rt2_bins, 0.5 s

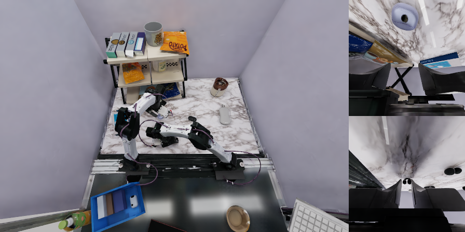R 173 38 19, 8 -28 -96, 96 29 -1, 26. L 400 211 109, 24 12 -96, -84 52 -14, 81. Camera -166 47 964, 49 0 -87, -1 -100 0

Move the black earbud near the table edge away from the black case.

0 128 128 128 127 128 129 203 128 128 127 128 128 128 53
